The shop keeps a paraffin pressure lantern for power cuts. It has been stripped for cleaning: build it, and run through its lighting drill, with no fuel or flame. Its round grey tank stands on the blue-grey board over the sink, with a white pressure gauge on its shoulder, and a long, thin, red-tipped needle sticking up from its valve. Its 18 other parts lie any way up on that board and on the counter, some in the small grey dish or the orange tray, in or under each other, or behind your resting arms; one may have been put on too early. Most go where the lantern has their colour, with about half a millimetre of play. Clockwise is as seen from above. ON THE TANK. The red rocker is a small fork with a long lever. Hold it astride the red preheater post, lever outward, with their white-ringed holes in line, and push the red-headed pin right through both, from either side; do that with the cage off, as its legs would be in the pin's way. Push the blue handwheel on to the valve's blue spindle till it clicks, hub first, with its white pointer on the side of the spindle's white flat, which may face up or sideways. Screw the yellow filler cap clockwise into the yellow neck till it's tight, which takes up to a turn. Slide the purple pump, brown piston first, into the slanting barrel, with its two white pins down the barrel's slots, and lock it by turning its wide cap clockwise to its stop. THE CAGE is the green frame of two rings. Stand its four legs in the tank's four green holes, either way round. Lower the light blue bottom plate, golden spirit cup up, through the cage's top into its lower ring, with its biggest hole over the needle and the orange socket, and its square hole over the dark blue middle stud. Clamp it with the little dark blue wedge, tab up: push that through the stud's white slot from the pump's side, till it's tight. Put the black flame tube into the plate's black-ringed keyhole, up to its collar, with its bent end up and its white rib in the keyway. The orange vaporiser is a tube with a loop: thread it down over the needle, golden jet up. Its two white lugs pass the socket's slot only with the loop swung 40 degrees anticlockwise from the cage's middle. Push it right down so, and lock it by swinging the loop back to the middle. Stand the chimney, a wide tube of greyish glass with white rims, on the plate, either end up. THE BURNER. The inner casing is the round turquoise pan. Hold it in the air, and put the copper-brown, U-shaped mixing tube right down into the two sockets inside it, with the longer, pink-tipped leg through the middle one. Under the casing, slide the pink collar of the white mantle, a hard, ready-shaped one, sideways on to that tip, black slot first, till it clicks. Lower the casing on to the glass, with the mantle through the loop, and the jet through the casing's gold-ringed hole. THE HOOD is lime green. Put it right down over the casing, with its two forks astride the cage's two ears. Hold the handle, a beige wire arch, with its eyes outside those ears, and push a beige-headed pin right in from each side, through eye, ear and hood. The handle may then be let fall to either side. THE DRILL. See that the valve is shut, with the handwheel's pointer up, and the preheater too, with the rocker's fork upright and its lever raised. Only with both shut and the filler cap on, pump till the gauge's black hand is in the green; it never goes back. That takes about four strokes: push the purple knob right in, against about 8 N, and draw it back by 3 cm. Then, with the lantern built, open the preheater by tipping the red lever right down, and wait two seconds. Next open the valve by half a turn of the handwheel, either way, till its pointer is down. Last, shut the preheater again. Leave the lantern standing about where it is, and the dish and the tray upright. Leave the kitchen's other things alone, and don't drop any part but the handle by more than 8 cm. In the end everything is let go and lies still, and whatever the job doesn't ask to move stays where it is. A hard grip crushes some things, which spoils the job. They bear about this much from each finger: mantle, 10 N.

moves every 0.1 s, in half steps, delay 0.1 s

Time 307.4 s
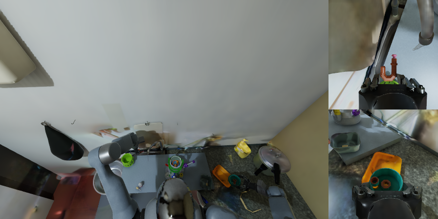C546 R643818329448571547561491579086e635716232 L429787384497599515535515408045e419647311

R441490491501480496490 L509434503512514505490
R430488490501476496490 L511420509514516506490
R452490494501484498490 L507446504509510503490e488476460
R450490494501484498490 L507446502509512503490e483480457
